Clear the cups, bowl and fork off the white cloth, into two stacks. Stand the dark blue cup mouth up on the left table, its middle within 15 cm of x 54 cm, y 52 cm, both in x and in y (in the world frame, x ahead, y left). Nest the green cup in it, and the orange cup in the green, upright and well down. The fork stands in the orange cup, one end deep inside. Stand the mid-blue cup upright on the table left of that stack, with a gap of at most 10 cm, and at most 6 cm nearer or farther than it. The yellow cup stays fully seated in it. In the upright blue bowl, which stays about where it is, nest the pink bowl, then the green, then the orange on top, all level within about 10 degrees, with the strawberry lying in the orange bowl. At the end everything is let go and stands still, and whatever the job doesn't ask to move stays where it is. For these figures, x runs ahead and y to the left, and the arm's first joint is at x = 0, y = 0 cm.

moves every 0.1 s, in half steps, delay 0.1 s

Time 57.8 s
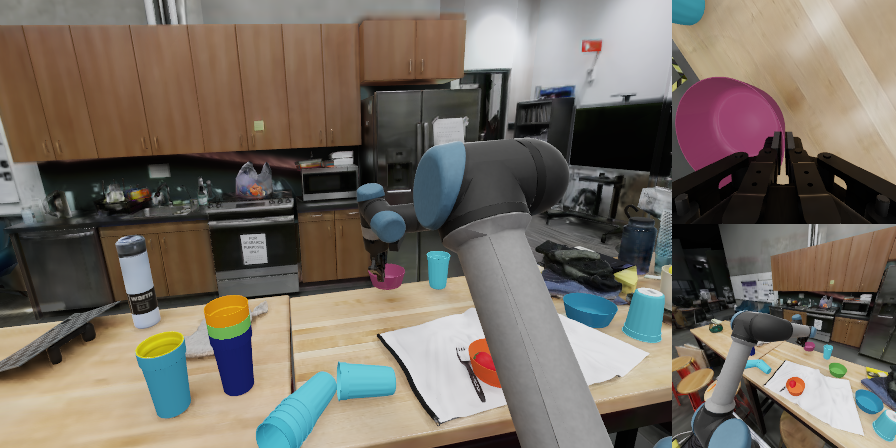C515 R531612501511597523459526412004

R517448481
R510468488
R507480493
R504486496
R504490496
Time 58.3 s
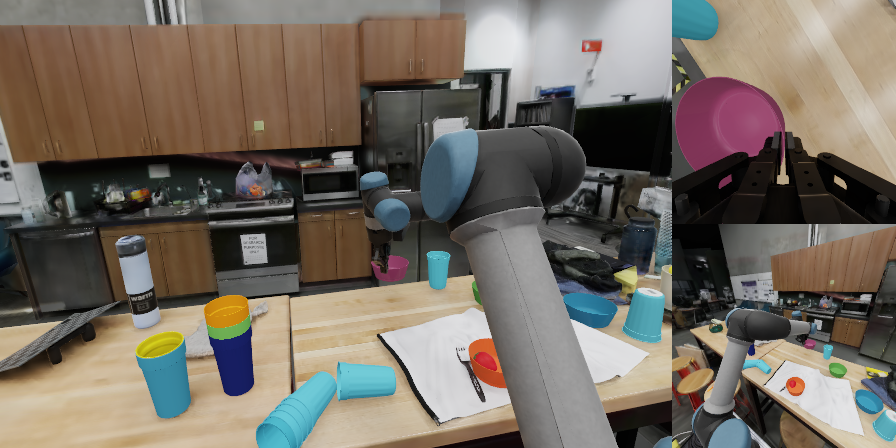C515 R533607498511597523459526412004

R503492497
R501494499
hold
hold
hold
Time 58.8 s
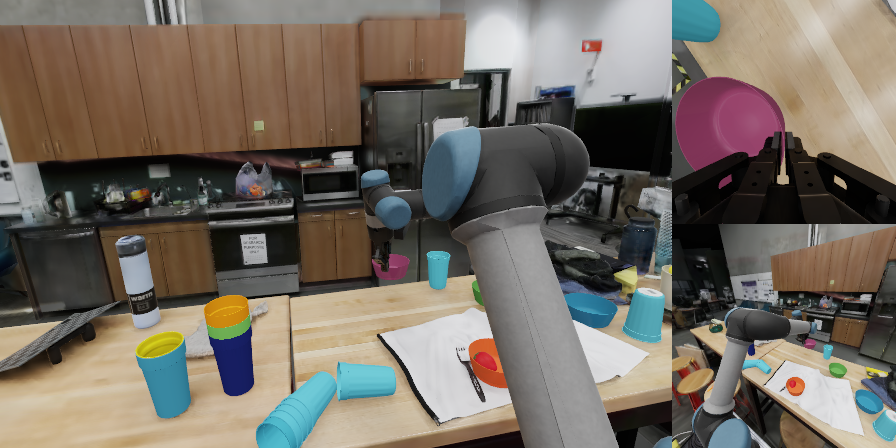C515 R533605498511597523460526412004

hold
R520500475
R541500450
R576498408
R606496377
R640494363
R666492361
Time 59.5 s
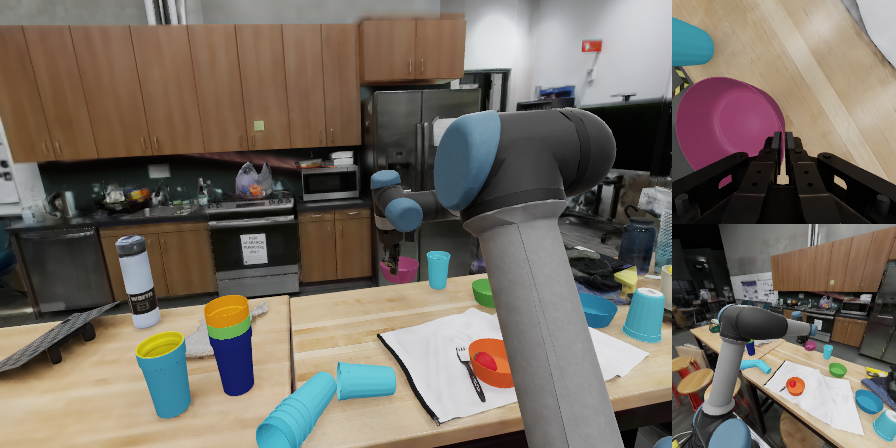C515 R541605489511597523460526412004

R688492373
R705492385
R716494402
R723494415
R729494428
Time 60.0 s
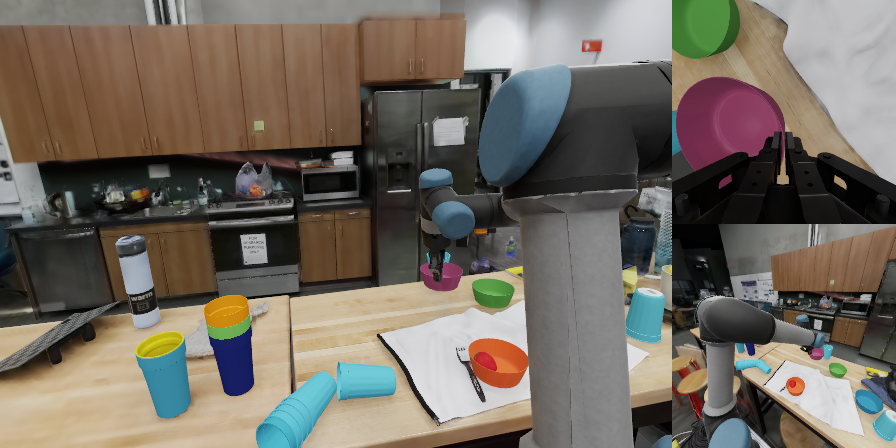C515 R573603469511597523459526412004

R732494436
R735492442
R736492446
R736494449
R737498450
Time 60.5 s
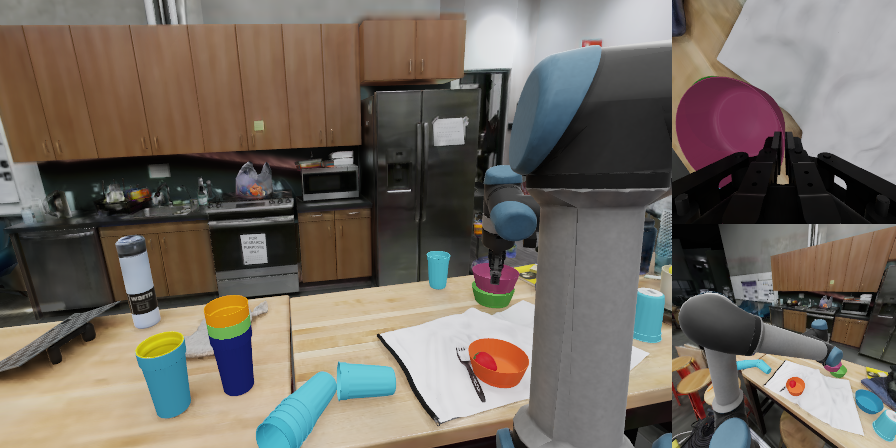C515 R608602461511597523459526412004

R730504452
R725508454
R689520461
R656530467
R607528478
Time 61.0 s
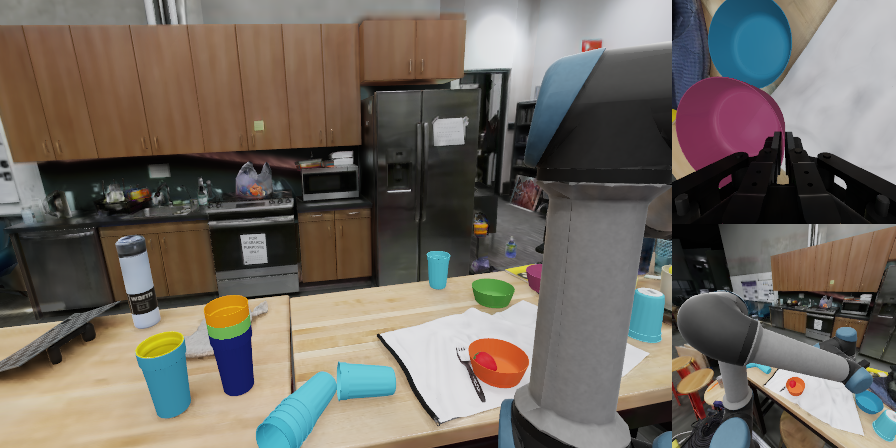C515 R641603454511597524459526412004

R567522486
R536516494
R517510498
R507508499
R503506500
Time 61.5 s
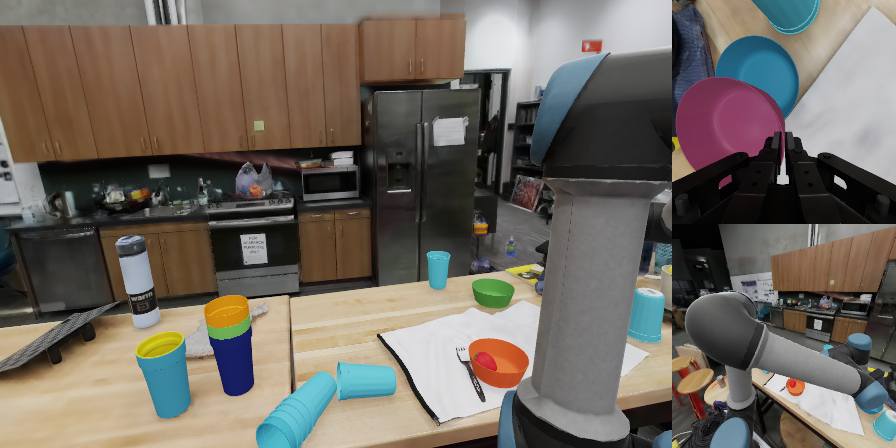C515 R649605452511597524460526412004

R501506499
R500504500
hold
hold
hold
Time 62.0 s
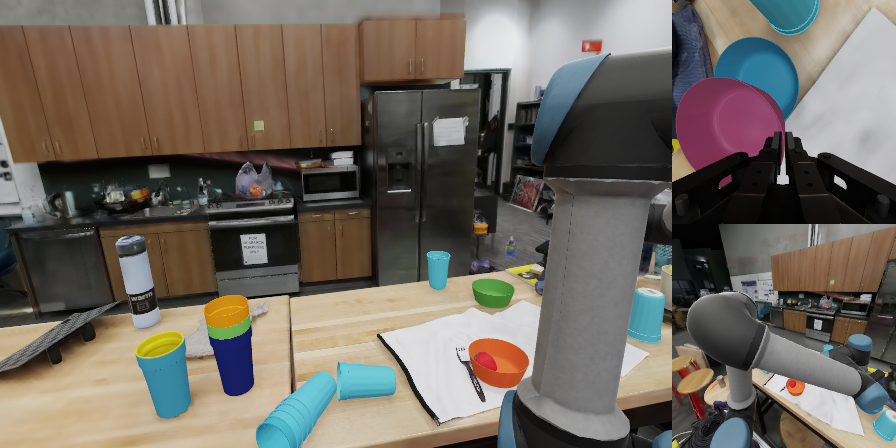C515 R649606452511597524459526412004

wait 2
R523502489
R546504478
R561522472
R569540468
R554556476
R539568483
R523566489
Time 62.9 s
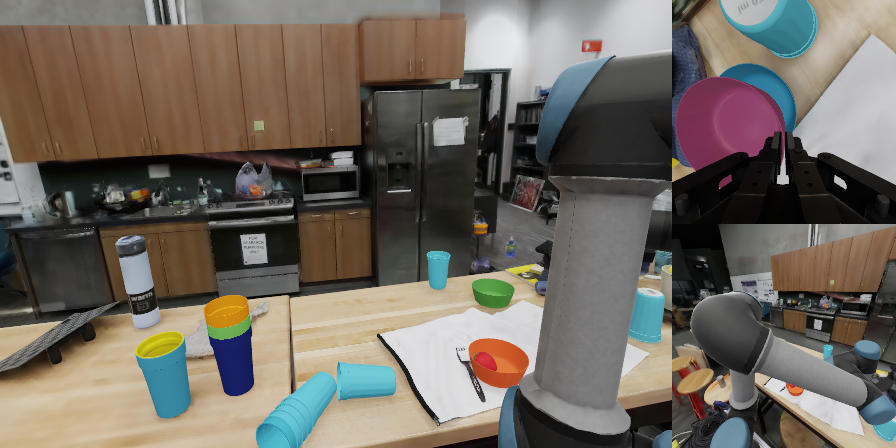C515 R658611448511597523459526412004

R511562495
R506544497
R503528497
R501516499501500501520
R501508499501500501520
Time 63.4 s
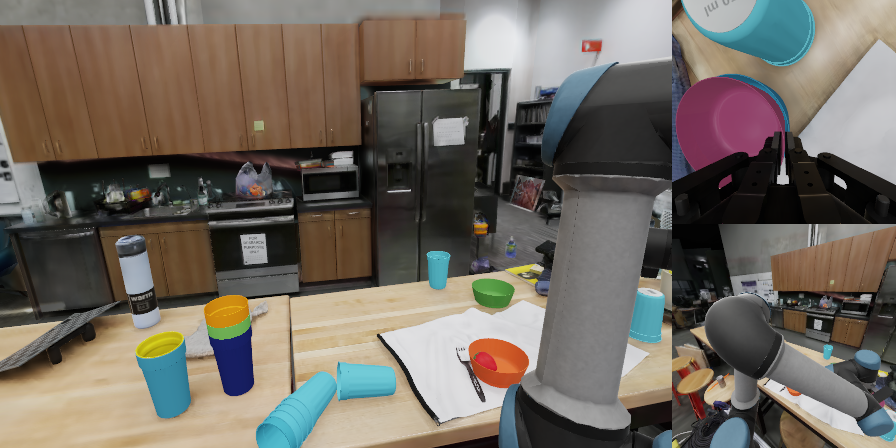C515 R659618448511597524459526412004

R501504499501500501520
R503502500500500500520
R503500500500500500516
hold
hold
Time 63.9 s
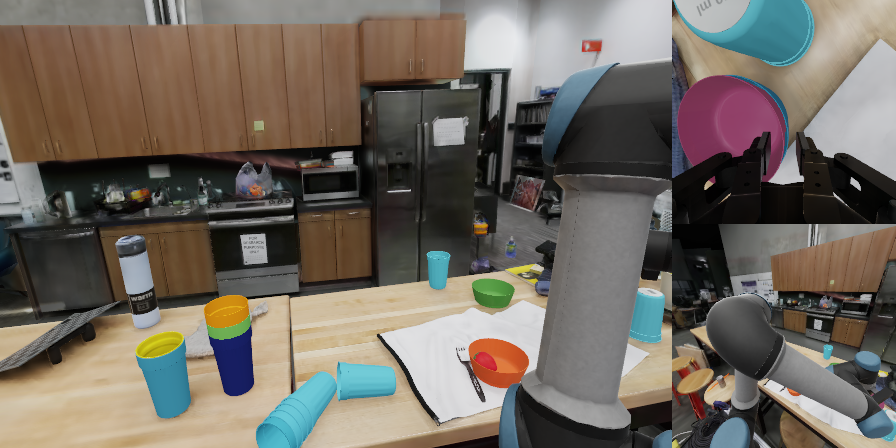C515 R659619448510597524459526412024

hold
R494470497
R489440491
R446424521
R405416552
R362430590
R333446618
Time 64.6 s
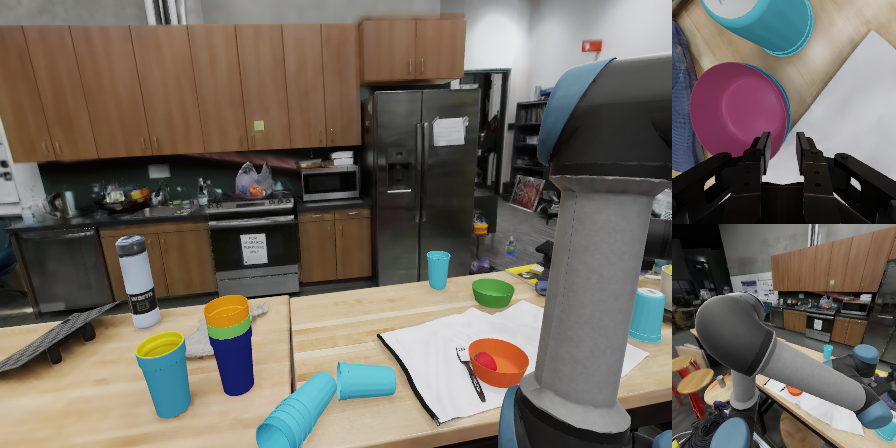C515 R654612449510597524459526412024

R317464636
R307480645
R308498647
R313512646
R344532621499500499505
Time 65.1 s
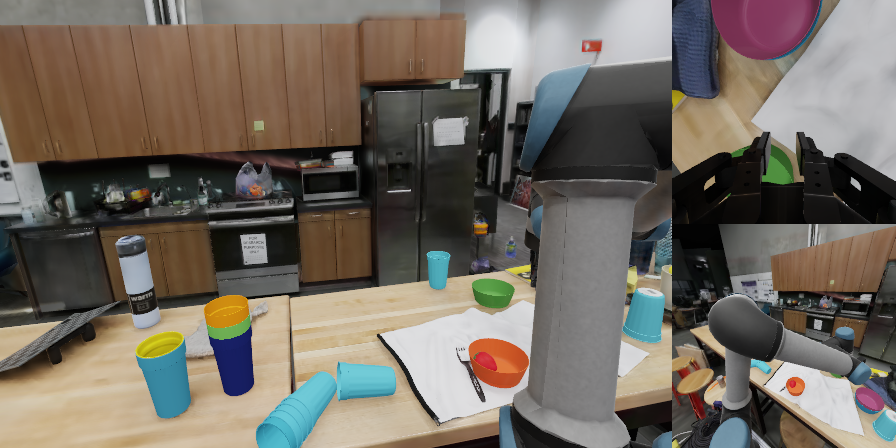C515 R628607469510597524459526412024

R373548596499500499505
R416542563499500499505
R448532538500500500505
R471518522
R486508511
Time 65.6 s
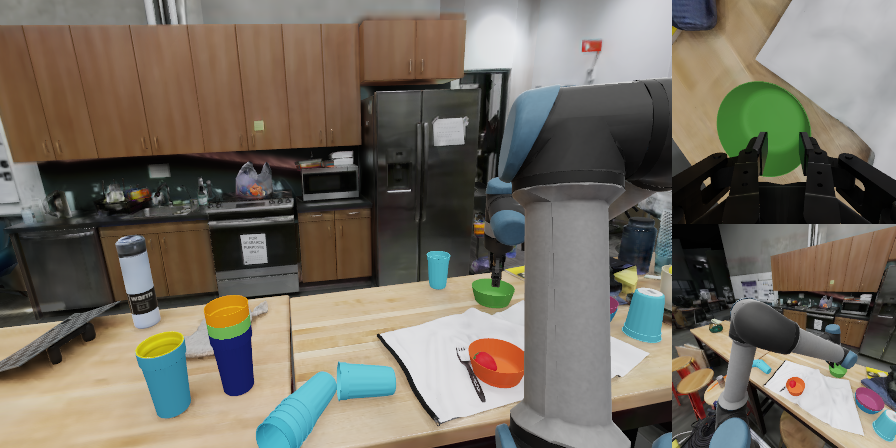C515 R610613482511597523460525412029

R493502507
R496498504
R497498503
R497498503
hold
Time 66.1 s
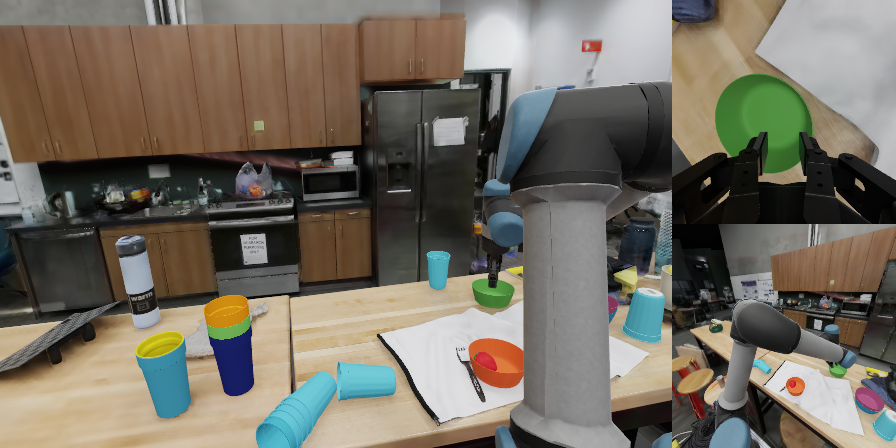C515 R609614483511597523459526412029

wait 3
R495510480
R487520460
R487538457
R488552459
R494554473
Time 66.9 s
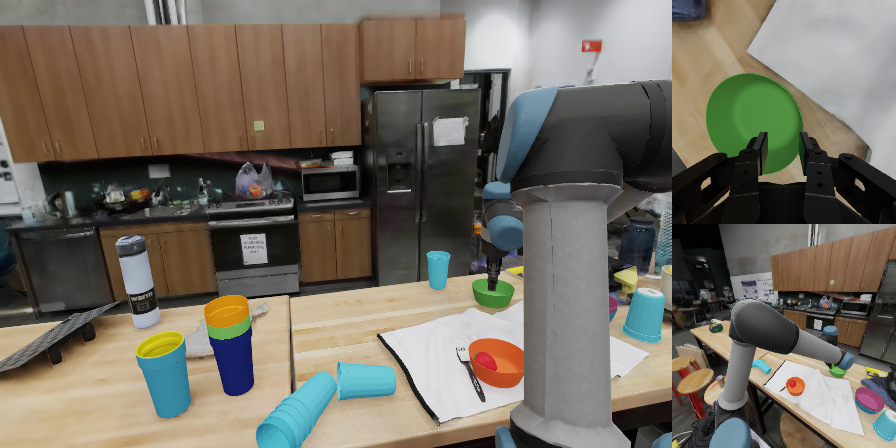C515 R608617480510597523459526412029

R498554486
R500540494
R500530497
R500518497499500499471
R502512496499500499471
